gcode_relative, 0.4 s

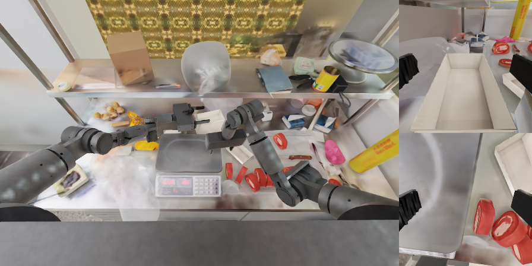R 493 -108 146, 17 3 -98, 16 -99 0, 96. L 710 -32 165, 26 -95 -15, -96 -26 0, 96. Base. Camera 62 1 888, 58 0 -81, 0 -100 0

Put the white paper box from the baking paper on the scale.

T1 G91 G1 X41.9 Y-79.7 Z-12.8 A-0.1 B0.0 C17.6 S95.7
T2 G91 G1 X0.0 Y0.0 Z0.0 A0.0 B0.0 C0.0 S96.0
